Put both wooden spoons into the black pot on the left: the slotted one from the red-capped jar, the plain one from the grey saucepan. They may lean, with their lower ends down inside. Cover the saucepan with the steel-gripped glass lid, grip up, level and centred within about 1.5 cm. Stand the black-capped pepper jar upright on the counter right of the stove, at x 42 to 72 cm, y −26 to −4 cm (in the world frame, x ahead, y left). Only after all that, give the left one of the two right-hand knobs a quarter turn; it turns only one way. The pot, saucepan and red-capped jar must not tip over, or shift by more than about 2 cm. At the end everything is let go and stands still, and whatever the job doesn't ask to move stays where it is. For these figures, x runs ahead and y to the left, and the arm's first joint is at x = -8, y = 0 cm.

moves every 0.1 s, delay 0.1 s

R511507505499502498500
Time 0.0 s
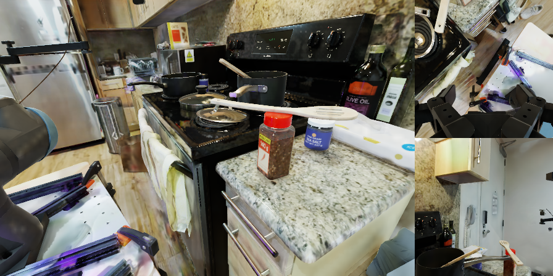C526 R464481344500600500474500403085

R522515509499505497500
R541528517497508494491
R556539523496512492491
R568548528495514490485
R575553532495515489485
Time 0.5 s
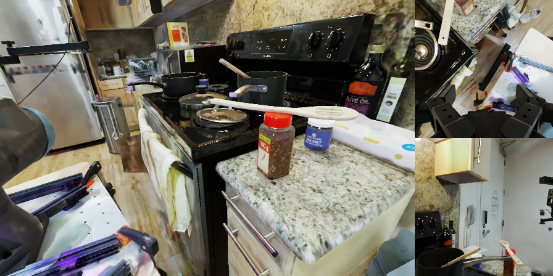C526 R473486348505600497468499405082

R579556534495516488485
R581558535495517488488
R578557534495516489485
R574555532495516489487
R560545526496513491490
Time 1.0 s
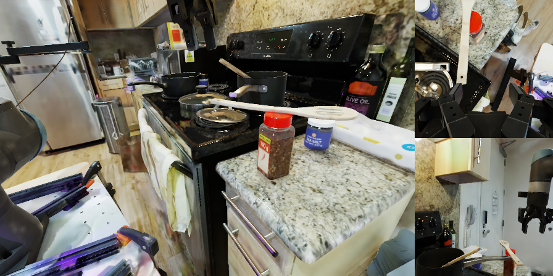C526 R497501358516598490453499412065

R547536521497510493493
R532525514498507495500
R521517510498504497500
R512510506499502499500
R506506504
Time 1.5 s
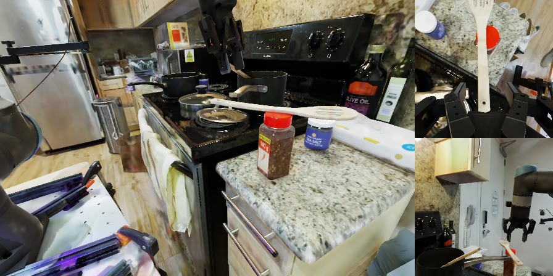C526 R511511363522596486444500417057

R503503502
R501502501
hold
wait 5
R503513497500499500493
R507527494500498500493
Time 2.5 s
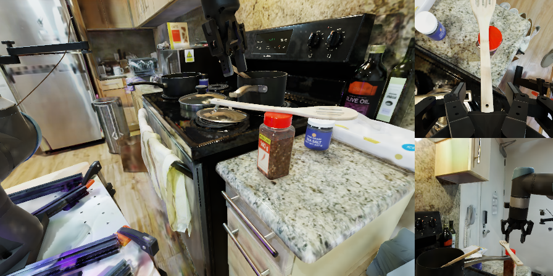C526 R512512364522596485444500417057

R511541491500498500493
R514552488500497500490
R514553488
R513552489
R510543491
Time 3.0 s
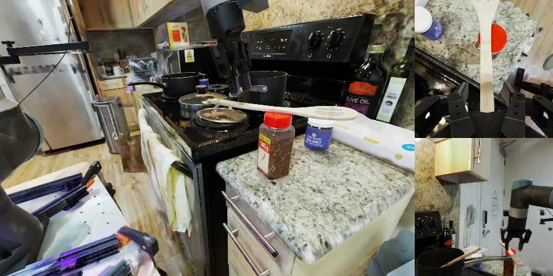C526 R515524362523596485446500416049

R508536493
R505525495
R503516496
R501509497500500500460
R500505498500500500460
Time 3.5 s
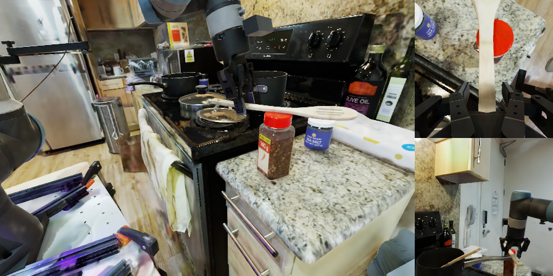C526 R517533360523596486446500416047

R500503498500500500460
hold
R500499500500500500463
R500499500500500500478
R500498500500500500479
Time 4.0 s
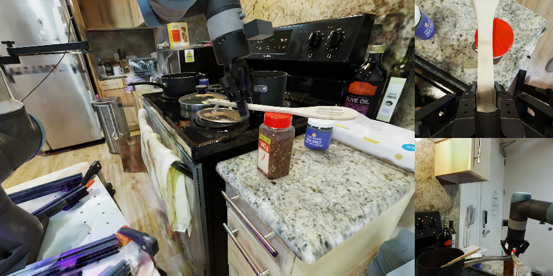C526 R518535360523596486446500416021

R500498500500500500479
hold
hold
hold
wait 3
R500484501
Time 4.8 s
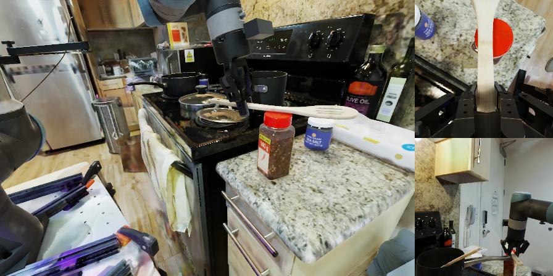C526 R518534360523596486446500416021

R500468501
R499446502500499500490
R499428502
R494418511500493500490
R489412520500488501490
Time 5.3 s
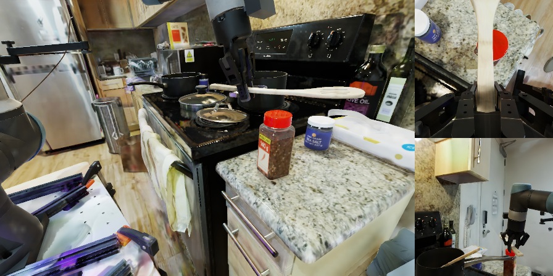C526 R518523360523596486447500415021

R479421540499477501490
R471431556499468501490
R462452573499458501490
R456469584499451502490
R453485592499447502490
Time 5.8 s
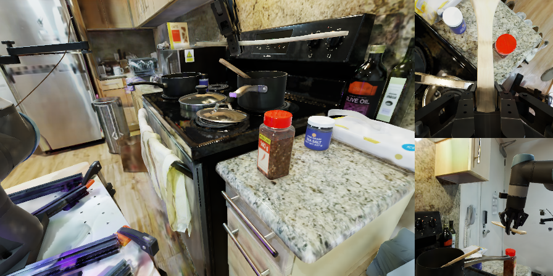C526 R512501372525596491470499405021

R450495596498445502490
R449500598498444502490
R449504599498443502490
R449506599499443502490
R449507599499443502490
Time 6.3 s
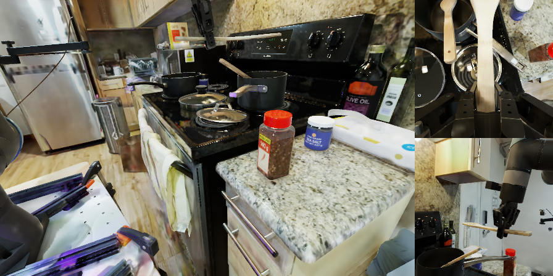C526 R497498400524597504526498403021

R448507599499443502490
R448507599499443502490
R448507599499442502490
R448508599498442502490
R447508599498442502490
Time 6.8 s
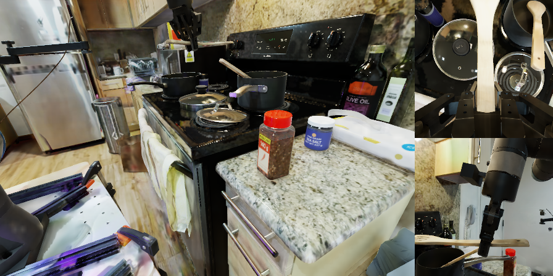C526 R482499430516597516576498435021

R447508599498443502490
R448508597498444502490
R449508595499445502490
R455508582499452502490
R462508569499460502482
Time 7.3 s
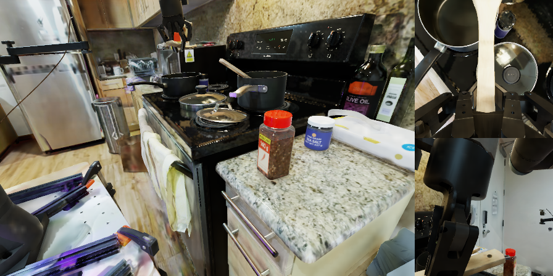C526 R468500456505598520599498483018

R472507550499471501488
R481506534499481501495
R488505520499489501500
R500500500500500500500
R500500500500500500500
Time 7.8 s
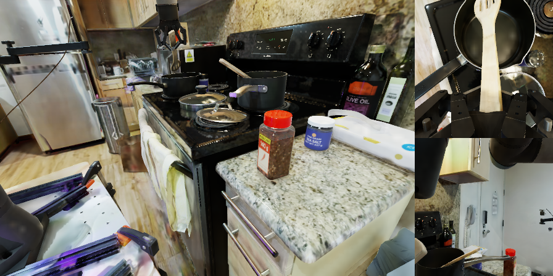C526 R459501473497598519598500518000

R501500498
hold
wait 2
R499513495501499500500
R499524489503499501500
R498535485504498501500
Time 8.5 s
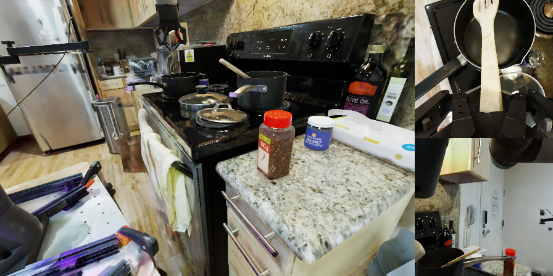C526 R459501473497598520599499517000

R498542483505498501500
R498544486505498501500
R498544489505498501500
R498542494504499501500
R498540498503499501500
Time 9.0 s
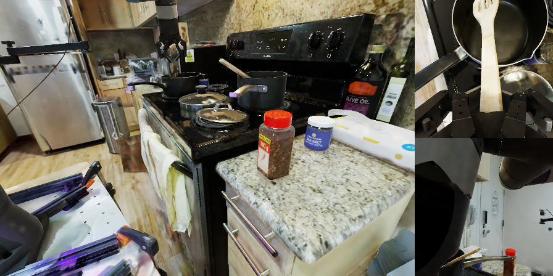C526 R459514469496597524598500519000

R498538501
R498536503502500500500
R498531503
R499526503
R498519503
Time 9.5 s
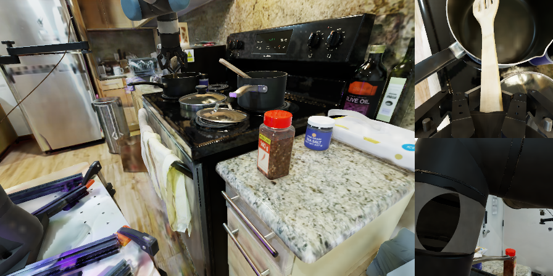C526 R459524469496596527598499520000

R498513502
R498509502
R498506501
R498505501500500501540
R498503501500500501540
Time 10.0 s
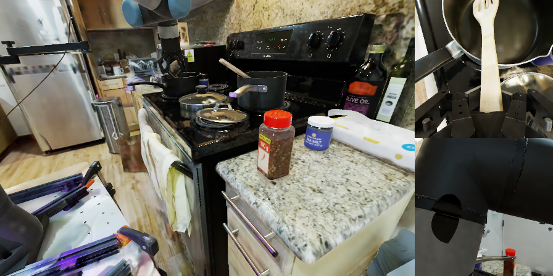C526 R459527469496596527598499519000

R499502500500500501540
R499501500500500500540
R500500500500500500540
R500500500500500500525
R500499500500500500510
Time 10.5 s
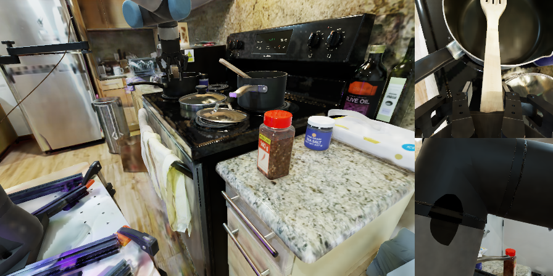C526 R458528469495596527598500519040

R500499500500500500510
hold
hold
hold
R501484500500500500507
R501468500500500500507
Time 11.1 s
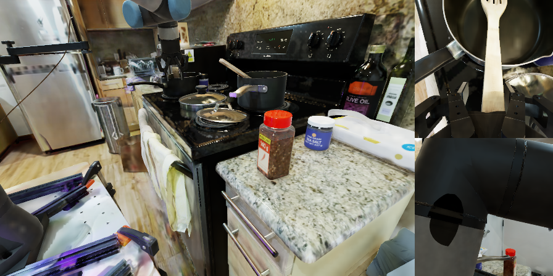C526 R458528469495596527598500519050

R502448500500500500507
R503432500500500500507
R507421497500503500500
R512415493500506500500
R528422479499517500500
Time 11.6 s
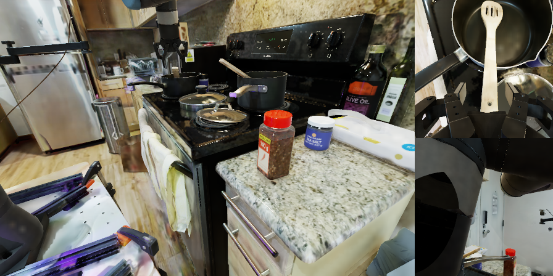C526 R459513469495596527598500519057

R543431465498527500500
R559452451497538501500
R571469440497547501500
R578484433497552502500
R582493429496555502500
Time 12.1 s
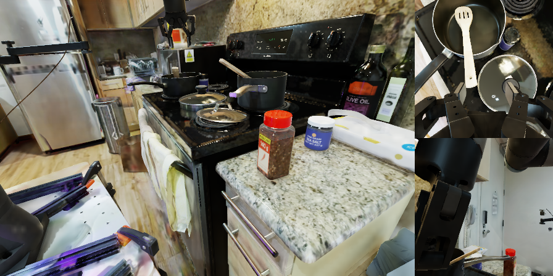C526 R469497461500597525600501495057

R584499427496557502500
R585501426496558502500
R583503427496557502500
R582503427496556502500
R571503436496549502500
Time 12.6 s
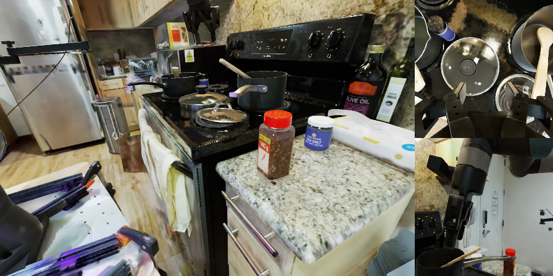C526 R497495438512598517577502436057

R561502445497542501500
R544502460497530501500
R531501473498520500500
R519501483499512500500
R511500490499507500500
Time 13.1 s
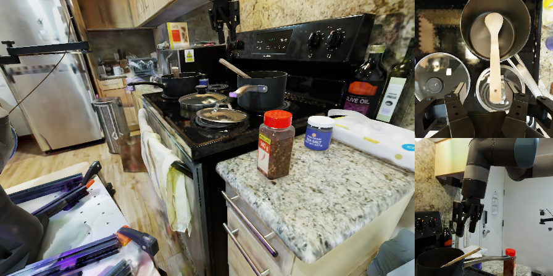C526 R513496424515599508546500411057

R507500495500504500500
R504500497
R503500498
R503500498
R502500498
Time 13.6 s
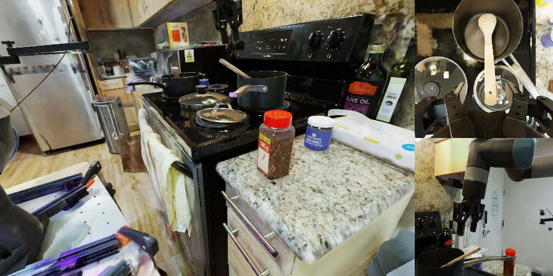C526 R515496422515599507542500409057

hold
hold
hold
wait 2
R501514499497499505493
R503527498495499511493
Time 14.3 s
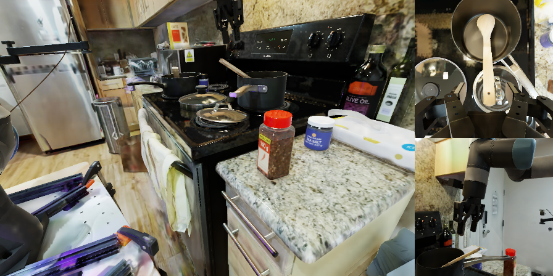C526 R515496422515599507541500409057

R504542497493498515493
R505553496491498519490
R504554496492499516500
R503553496494499514500
R501544497496500509500
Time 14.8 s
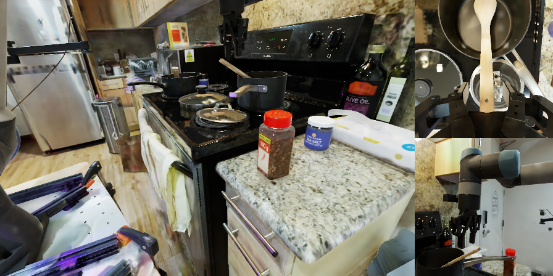C526 R517508421501600500542500409049

R500537498498500506500
R500526499499500503500
R499517499
R499510500500500501460
R499505500500500501460
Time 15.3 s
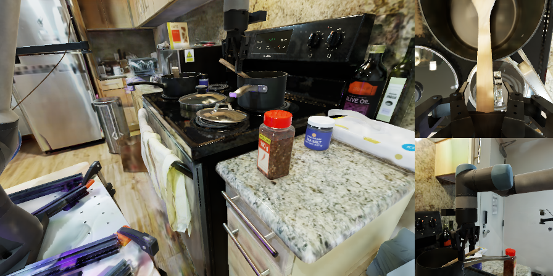C526 R517518420495600498542500409047

R499503500500499501460
R499502500
R499501500500499500464
R500501500500500500478
R500501500500500500478
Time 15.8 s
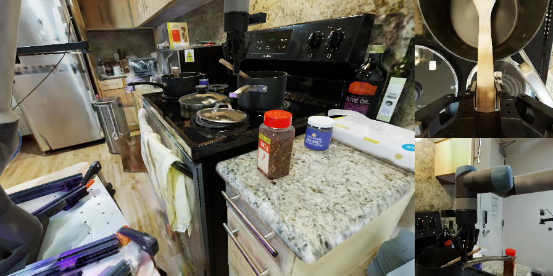C526 R517519420495600498543500410022

R500500500500500500478
hold
R492487496501500498490
R485473492502500495490
R477454486504499491490
R471439481506498488490
R466429484509490485490
R462423489510482482490
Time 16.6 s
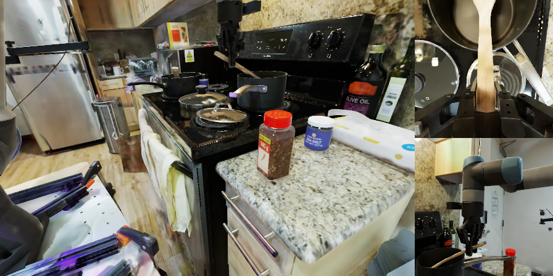C526 R512511417500600501544500410022

R459438514510469485490
R455455537509458488490
R453474560506450493490
R452488575504444496490
R452496583503442497490
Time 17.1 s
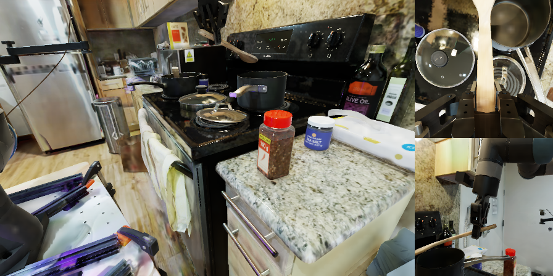C526 R500495423511599512571501429022

R452501588502440498490
R453503589502440499490
R453505590502440499490
R457504581501447499490
R462504571501453499490
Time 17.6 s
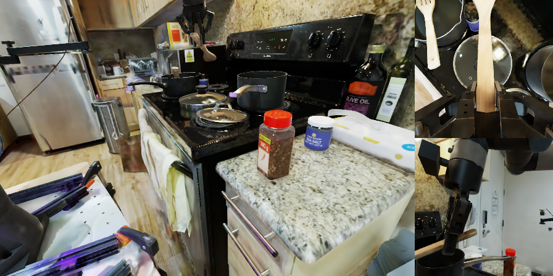C526 R488496446503598519597501478022

R472502552501466499490
R480501536501476500490
R488499522501486500490
R493498513500492500490
R496498507500496500490
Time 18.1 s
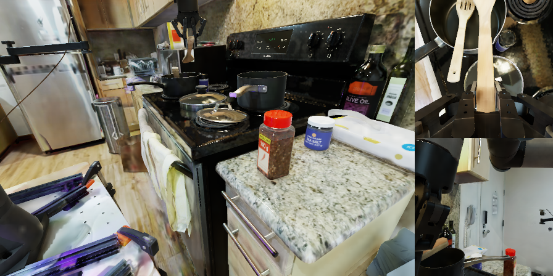C526 R479497463496598519598501518022

R497498504
R498498502
R498498502
R498498502
R499498501
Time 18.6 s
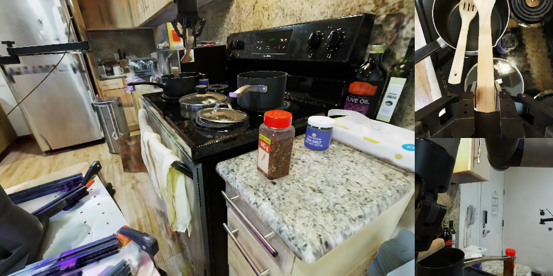C526 R478497464495598519598501520022

hold
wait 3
R499513500498501499490
R498525501496503499490
R497539503493504498490
R496549505491504498490
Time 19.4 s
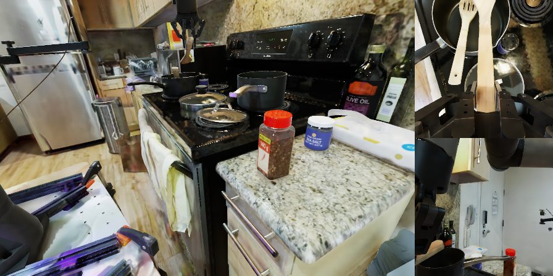C526 R478499465496598518598500520022

R496552509489504498490
R496552512489503498490
R496548515489503499490
R496544518490502499490
R497536518492501499490
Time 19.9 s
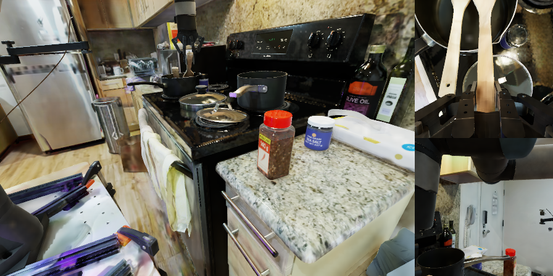C526 R476513468498600508599500516022

R497529517493501499490
R498520512495501499490
R499513508497501499490
R500507504
R500504502
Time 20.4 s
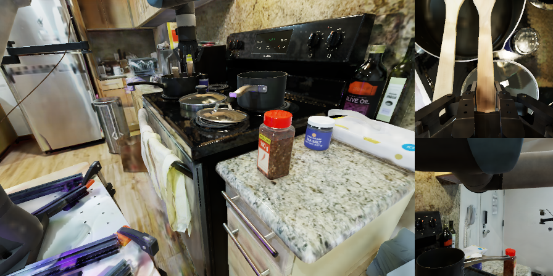C526 R476521472499600501599500515022

R500502501499500500518
R500501500500500500518
R500501500500500500518
R500501500500500500518
R500501500500500500516
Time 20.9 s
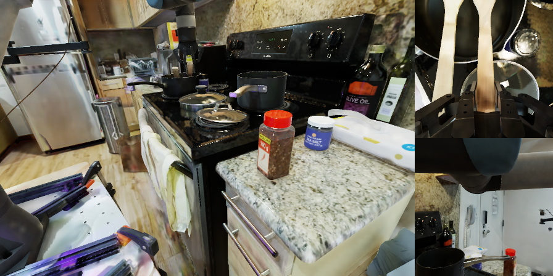C526 R476522472500600501599500515031

hold
hold
hold
R500487499
R501472498
R505456501501494501507
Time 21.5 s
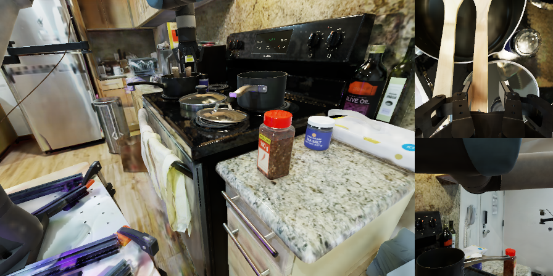C526 R476521472500600501599500515040

R509444504503489502507
R518455513506477504514
R525472521508467505514
R531493527511458507516
R534508531512453507514
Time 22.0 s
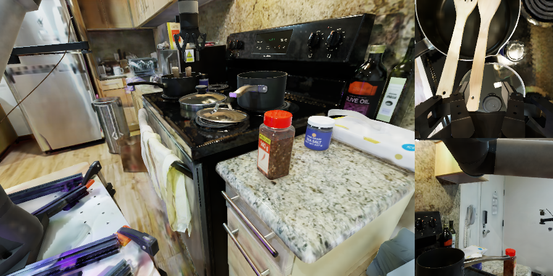C526 R478510474497600503596502527047

R536518533513450508519
R537523534513449508516
R533522530512455507513
R529520526510461506510
R521515518508472505500
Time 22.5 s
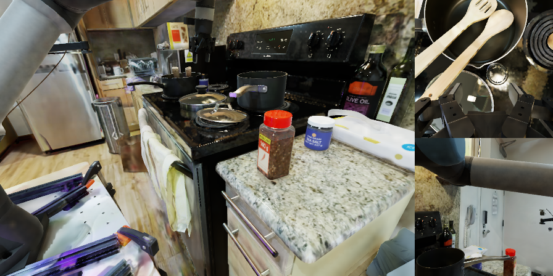C526 R489514485484598511568503574068

R515510512505481503500
R510505507503489502500
R506502503502494501500
R504500501501497501500
R503500500
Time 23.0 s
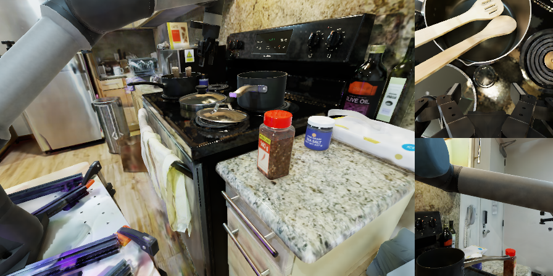C526 R493518489478597512551501586070

R503499499
R502499499
hold
hold
hold
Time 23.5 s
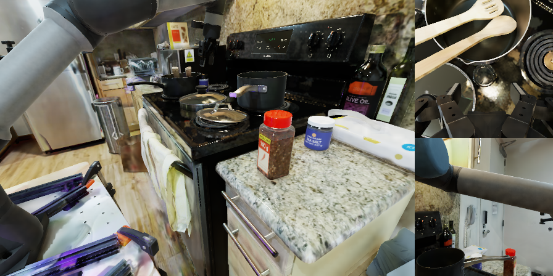C526 R493518489477597513550500586070

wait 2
R496513502
R493527503
R490537504
R488544506
R487544506
R487542506
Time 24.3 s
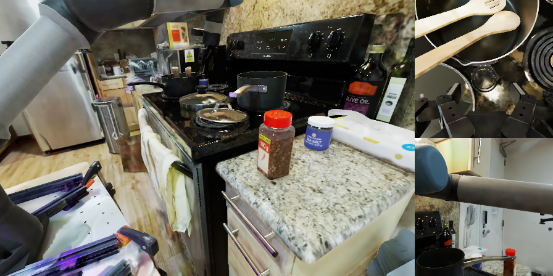C526 R492526490477597512551501586070

R489534505
R490527505
R493518504
R495510503
R496504502500500499460
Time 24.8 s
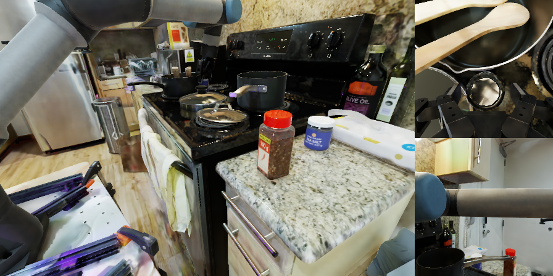C526 R490537491477597512551501586070

R497501502500500499460
R497499501500500500460
R497498501
R498498501500500500460
R499498500500500500460
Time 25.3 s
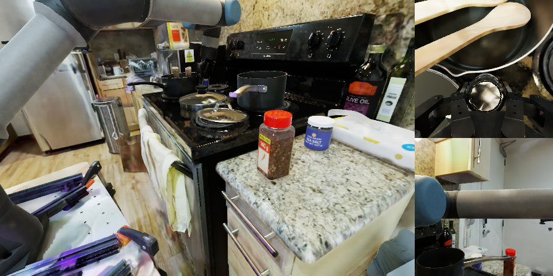C526 R489538491478597513551501586044

R499499500500500500460
R500499500500500500460
R500499500500500500460
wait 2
R502484499
R504468498
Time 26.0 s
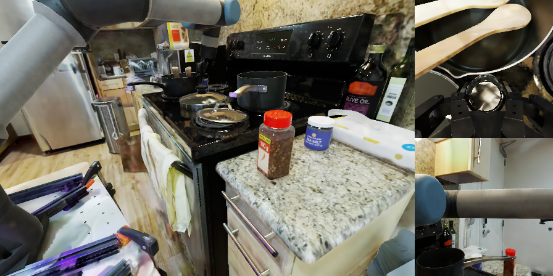C526 R489537491478597512551501586043

R506447495501502500490
R509432492501504500490
R517425478501515500490
R523422465500526500490
R531427450500539500490
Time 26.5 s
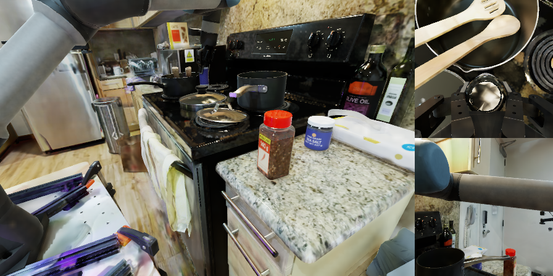C526 R490522489478597514555500584043

R536433439500548500490
R540442428500554500490
R544450420500557500490
R546462412500555500490
R548472406500553500490
